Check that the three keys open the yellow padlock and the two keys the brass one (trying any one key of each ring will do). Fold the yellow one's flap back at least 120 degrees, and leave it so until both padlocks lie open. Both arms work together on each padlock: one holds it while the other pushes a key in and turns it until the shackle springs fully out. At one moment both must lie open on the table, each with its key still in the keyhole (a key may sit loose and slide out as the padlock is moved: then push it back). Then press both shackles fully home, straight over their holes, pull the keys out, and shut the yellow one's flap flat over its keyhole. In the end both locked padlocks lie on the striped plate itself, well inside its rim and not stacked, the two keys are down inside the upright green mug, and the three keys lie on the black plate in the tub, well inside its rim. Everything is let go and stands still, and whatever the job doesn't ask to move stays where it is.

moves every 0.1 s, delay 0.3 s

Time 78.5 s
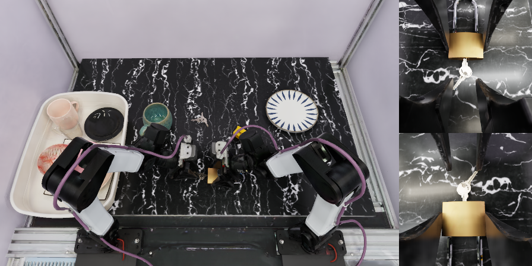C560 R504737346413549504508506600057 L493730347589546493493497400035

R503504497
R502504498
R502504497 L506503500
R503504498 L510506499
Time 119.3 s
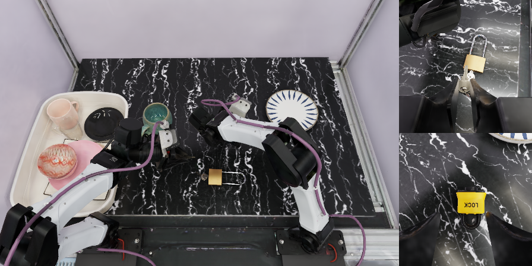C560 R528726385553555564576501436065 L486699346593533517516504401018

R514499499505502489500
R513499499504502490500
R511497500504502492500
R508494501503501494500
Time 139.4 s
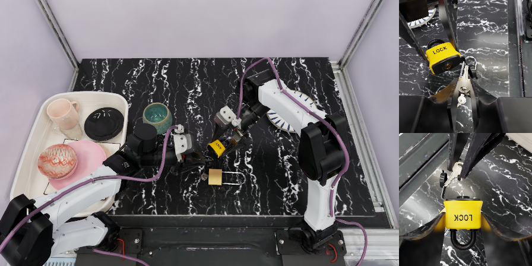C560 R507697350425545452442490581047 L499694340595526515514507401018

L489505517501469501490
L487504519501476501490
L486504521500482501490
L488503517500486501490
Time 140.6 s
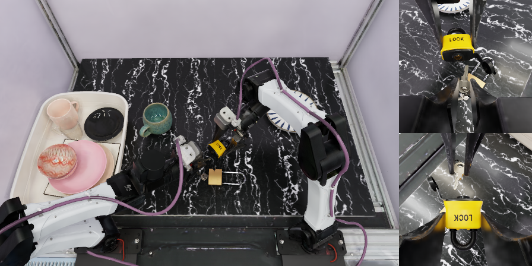C560 R507697350426547452442490581047 L498696341582526551550509414018

hold
hold
hold
hold
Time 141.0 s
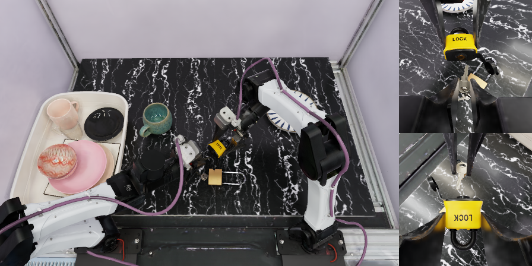C560 R507697350426547452442490581047 L498696342581526552552509415018

hold
L501498500
L501497500
L501496501
L501496501
L501497501
hold
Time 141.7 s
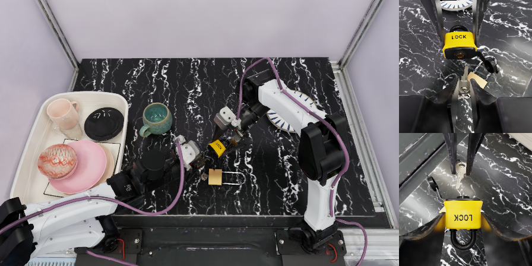C560 R507697350426547452442490581047 L497696342581527552552509415018

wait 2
L502499496501499499490
L503499492
L505499489500498500490
L505500487500497500490
L503502488500495501490
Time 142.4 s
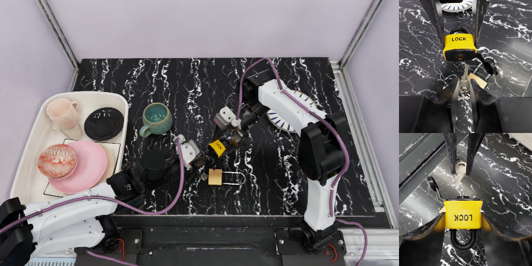C560 R507697350426547452442490581047 L498695342581526552551509415018

L502503490500494501490
L501503491500494502490
L502503492499494502490
L500503496499494502490
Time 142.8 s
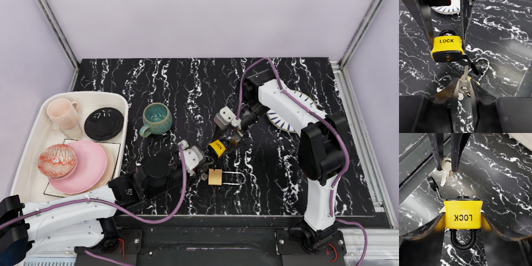C560 R507697350426547452442490581047 L500695337582525551551509414018

L503503498500495501490
L504505500500496501490
L506506500500497502490
L508504501
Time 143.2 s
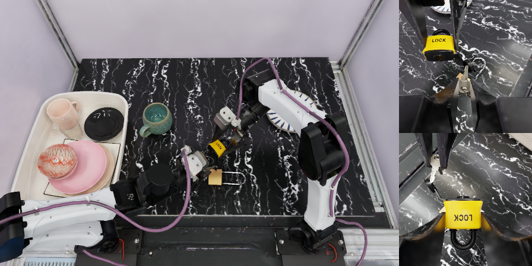C560 R507697350426547452442490581047 L501694334581525554553509416018

L510501502
L511500502
L509500501
L506499500
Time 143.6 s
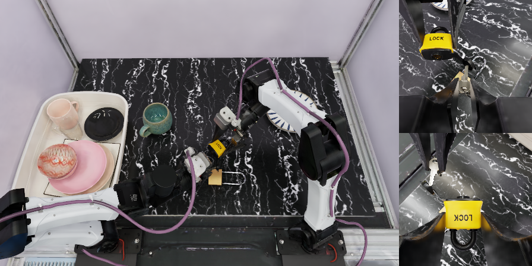C560 R507697350426547452442490581047 L502696334579528555554510417018

L504497500
L504497500501498498490
L504497501
L503497501
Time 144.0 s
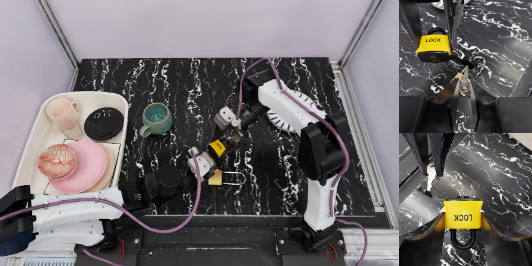C560 R507697350426547452442490581047 L504697334579529555554511417018

L503498501
L502498501
hold
hold
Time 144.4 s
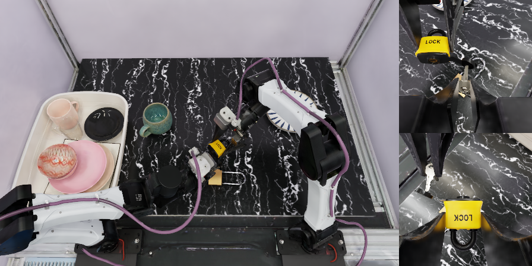C560 R507697350426547452442490581047 L505696334578528556555511417018

hold
hold
hold
hold
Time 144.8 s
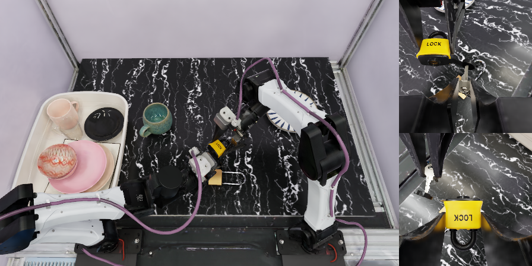C560 R507697350426547452442490581047 L505696334578527557556510418018

L492500498500499500490
L485500496500497500490
L478499503500495500490
L473502509499493501490
L474511512498493504490
L476520515498494507490
L479524514497495508490
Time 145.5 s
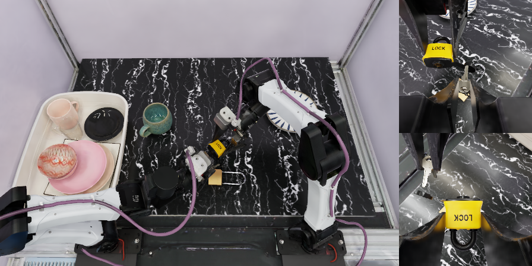C560 R507697350426547452442490581047 L504691334578521558558509419018

L481523513498496507490
L483522510498497507490
L486521506498498507490
L490521505498499507490
